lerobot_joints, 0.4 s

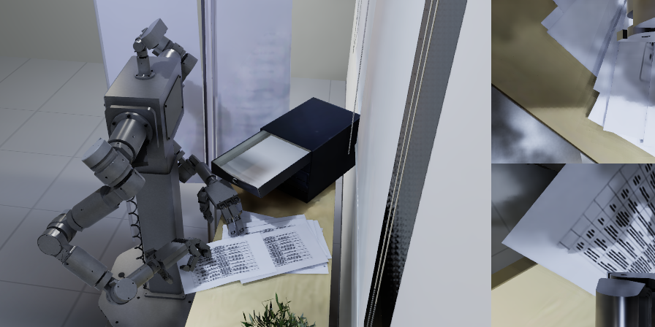R joints -142 86 -82 102 120 -72 21, 153 -285 39, 32 7 -94, -84 -44 -32, 115, tips -60 -32 151, -99 -164 147, -74 -183 143, -6 -90 64. L joints -54 -111 -80 80 -96 -46 -30, 245 -14 26, -10 -5 -99, 88 -46 -7, 95, tips -60 62 142, -80 167 130, -60 197 128, -11 105 32. Camera 491 -1561 1374, -8 82 -56, 99 10 0
{"right_j1.pos": -141.8, "right_j2.pos": 86.1, "right_j3.pos": -81.6, "right_j4.pos": 102.1, "right_j5.pos": 119.7, "right_j6.pos": -72.1, "right_j7.pos": 20.9, "right_grip.pos": 93, "right_thumb_x.pos": -60.2, "right_thumb_y.pos": -32.4, "right_thumb_z.pos": 151.2, "right_index_x.pos": -98.5, "right_index_y.pos": -163.6, "right_index_z.pos": 147.0, "right_middle_x.pos": -73.6, "right_middle_y.pos": -182.7, "right_middle_z.pos": 143.3, "right_ring_x.pos": -5.6, "right_ring_y.pos": -90.1, "right_ring_z.pos": 64.1, "left_j1.pos": -54.0, "left_j2.pos": -110.7, "left_j3.pos": -79.7, "left_j4.pos": 80.1, "left_j5.pos": -95.7, "left_j6.pos": -45.9, "left_j7.pos": -30.0, "left_grip.pos": 74, "left_thumb_x.pos": -59.8, "left_thumb_y.pos": 62.3, "left_thumb_z.pos": 141.6, "left_index_x.pos": -79.9, "left_index_y.pos": 166.9, "left_index_z.pos": 130.4, "left_middle_x.pos": -60.2, "left_middle_y.pos": 196.8, "left_middle_z.pos": 127.7, "left_ring_x.pos": -11.1, "left_ring_y.pos": 104.7, "left_ring_z.pos": 32.3}

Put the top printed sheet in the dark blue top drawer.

{"right_j1.pos": -134.7, "right_j2.pos": 90.8, "right_j3.pos": -79.8, "right_j4.pos": 79.0, "right_j5.pos": 124.1, "right_j6.pos": -88.4, "right_j7.pos": -0.7, "right_grip.pos": 95, "right_thumb_x.pos": -60.2, "right_thumb_y.pos": -33.0, "right_thumb_z.pos": 151.0, "right_index_x.pos": -98.3, "right_index_y.pos": -163.2, "right_index_z.pos": 147.1, "right_middle_x.pos": -73.3, "right_middle_y.pos": -182.3, "right_middle_z.pos": 143.4, "right_ring_x.pos": -5.7, "right_ring_y.pos": -90.0, "right_ring_z.pos": 63.8, "left_j1.pos": -54.0, "left_j2.pos": -110.7, "left_j3.pos": -79.7, "left_j4.pos": 80.1, "left_j5.pos": -95.7, "left_j6.pos": -45.9, "left_j7.pos": -30.0, "left_grip.pos": 74, "left_thumb_x.pos": -59.8, "left_thumb_y.pos": 62.5, "left_thumb_z.pos": 141.5, "left_index_x.pos": -79.9, "left_index_y.pos": 166.9, "left_index_z.pos": 130.4, "left_middle_x.pos": -60.2, "left_middle_y.pos": 196.8, "left_middle_z.pos": 127.7, "left_ring_x.pos": -11.1, "left_ring_y.pos": 104.7, "left_ring_z.pos": 32.3}
